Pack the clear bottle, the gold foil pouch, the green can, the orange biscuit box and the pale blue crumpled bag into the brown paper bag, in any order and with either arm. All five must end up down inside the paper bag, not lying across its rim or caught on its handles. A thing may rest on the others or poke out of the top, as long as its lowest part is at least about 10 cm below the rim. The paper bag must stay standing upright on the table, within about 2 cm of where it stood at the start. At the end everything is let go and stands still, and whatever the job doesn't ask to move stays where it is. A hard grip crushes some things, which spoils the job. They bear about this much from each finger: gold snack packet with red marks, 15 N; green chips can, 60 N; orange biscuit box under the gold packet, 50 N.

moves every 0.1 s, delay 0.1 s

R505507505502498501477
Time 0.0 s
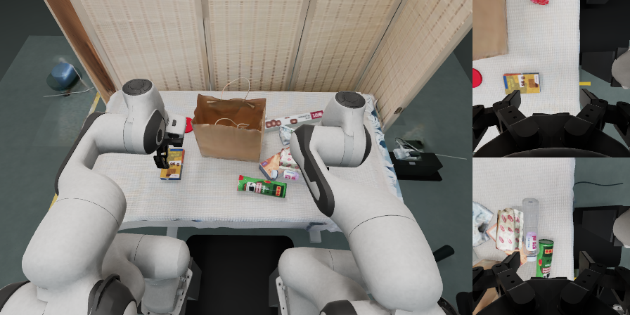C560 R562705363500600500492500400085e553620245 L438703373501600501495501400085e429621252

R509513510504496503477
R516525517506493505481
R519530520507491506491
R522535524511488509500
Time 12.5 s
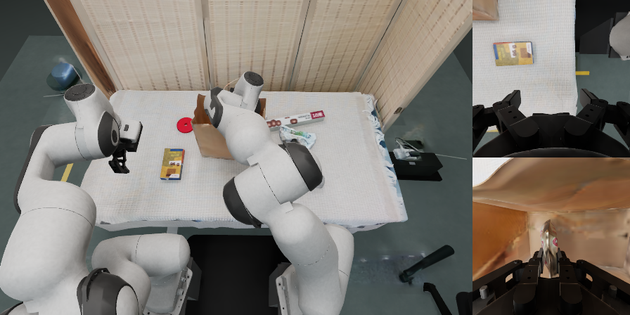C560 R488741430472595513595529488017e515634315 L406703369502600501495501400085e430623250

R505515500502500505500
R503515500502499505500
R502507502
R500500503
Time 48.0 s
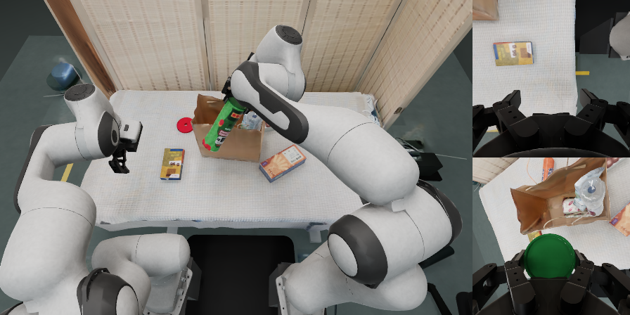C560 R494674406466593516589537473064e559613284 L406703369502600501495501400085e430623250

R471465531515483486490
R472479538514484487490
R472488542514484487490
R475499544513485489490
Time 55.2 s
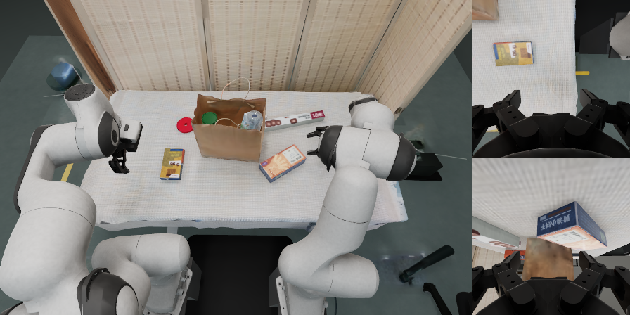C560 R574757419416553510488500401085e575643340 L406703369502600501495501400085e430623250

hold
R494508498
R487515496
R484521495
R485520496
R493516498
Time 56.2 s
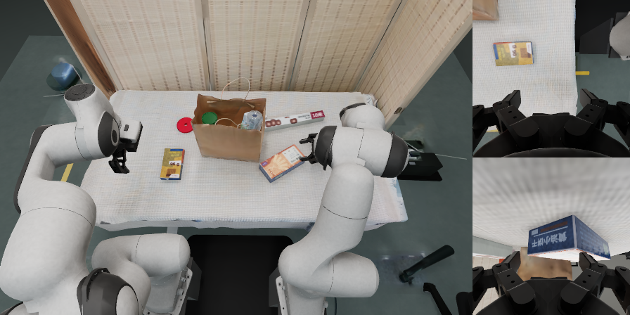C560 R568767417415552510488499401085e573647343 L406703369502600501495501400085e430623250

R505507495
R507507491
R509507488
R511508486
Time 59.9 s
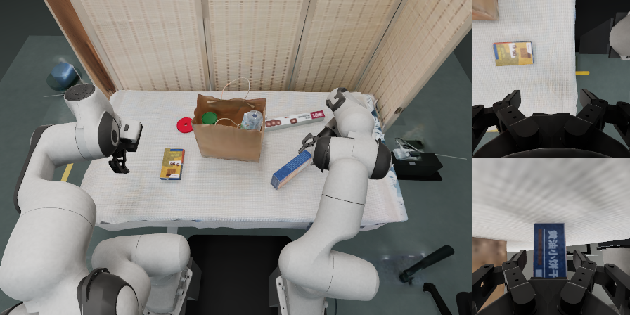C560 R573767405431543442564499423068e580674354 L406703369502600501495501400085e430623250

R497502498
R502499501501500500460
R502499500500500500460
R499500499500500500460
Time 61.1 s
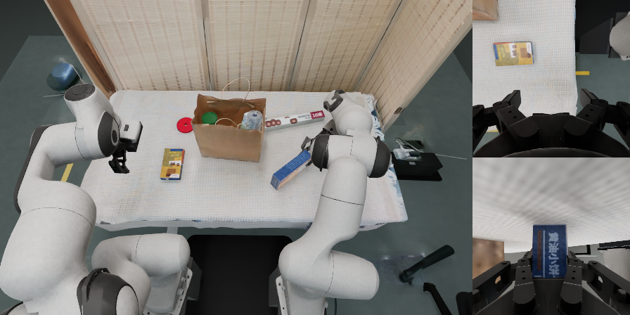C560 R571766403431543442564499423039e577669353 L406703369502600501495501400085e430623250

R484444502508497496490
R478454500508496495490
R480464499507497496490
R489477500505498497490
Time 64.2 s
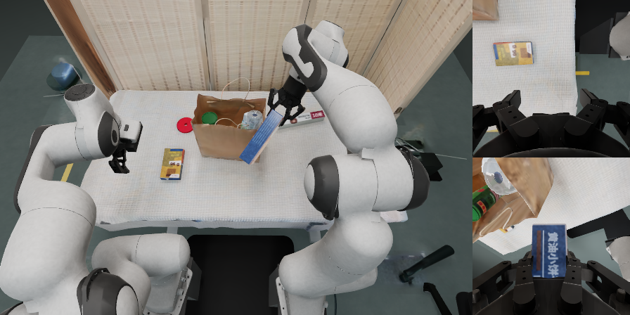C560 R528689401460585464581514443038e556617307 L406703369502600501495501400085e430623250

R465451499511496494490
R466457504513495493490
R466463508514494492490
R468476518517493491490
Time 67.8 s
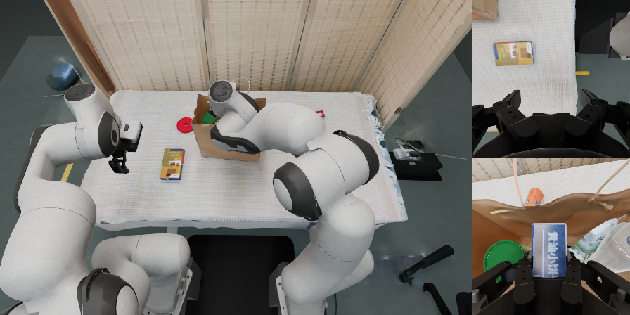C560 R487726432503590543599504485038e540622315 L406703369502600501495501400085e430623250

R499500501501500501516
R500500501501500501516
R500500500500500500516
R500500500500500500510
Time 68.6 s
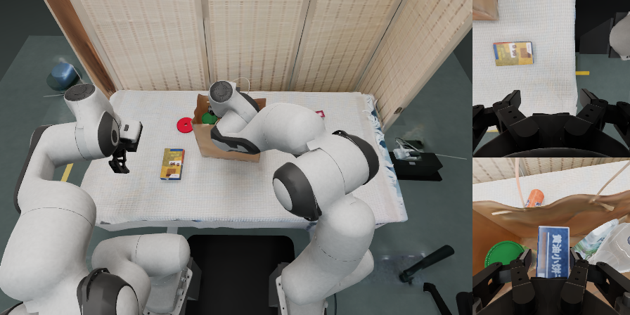C560 R487725433502590544599504485054e541622314 L406703369502600501495501400085e430623250

R502449489498500499500
R503448488495500499500
R503451487491500499500
R504453484489499500500
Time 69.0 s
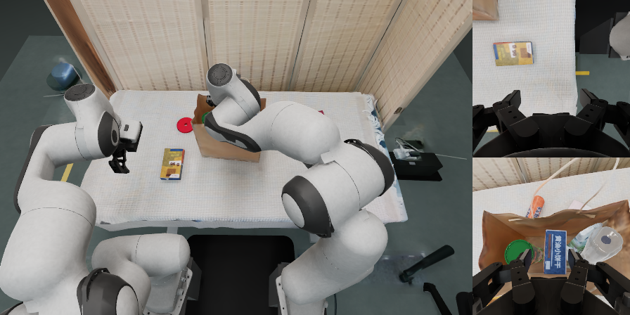C560 R487705429503591540599503485054e544618305 L406703369502600501495501400085e430623250

R505460482488499499500
R505468483488499499500
R504481488490499499500
R501485492493499500500
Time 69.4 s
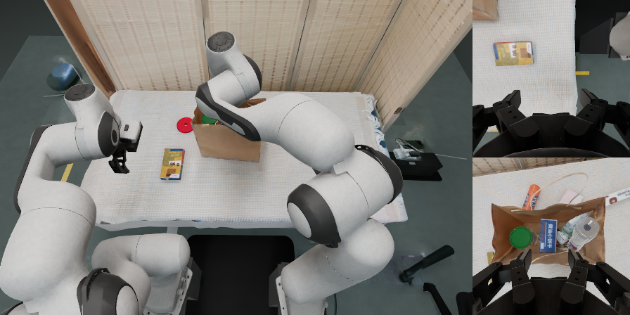C560 R489690422504597526599500485054e545616301 L406703369502600501495501400085e430623250

R501491495496499500500
R500494496
R500498499
hold
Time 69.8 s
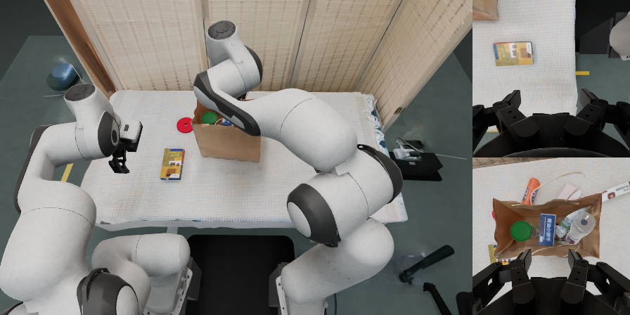C560 R490686420504598521599499486054e545616301 L406703369502600501495501400085e430623250

hold
hold
hold
hold
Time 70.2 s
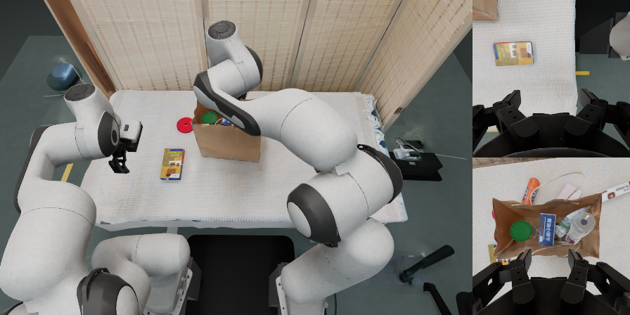C560 R490686420504598521599499486054e545616301 L406703369502600501495501400085e430623250

hold
hold
hold
hold
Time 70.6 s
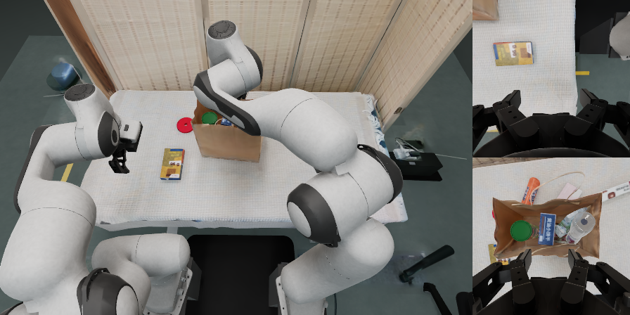C560 R490686420504598521599499486054e545616301 L406703369502600501495501400085e430623250

hold
hold
hold
hold
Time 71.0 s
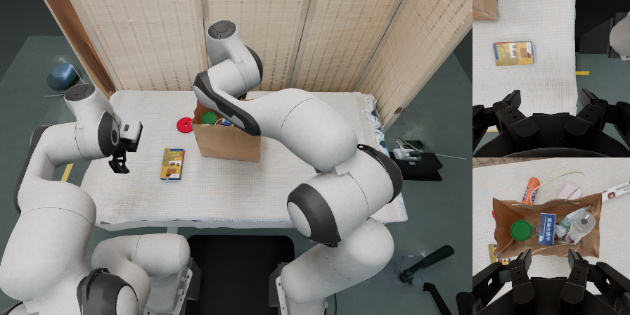C560 R490686420504598521599499486054e545616301 L406703369502600501495501400085e430623250

done
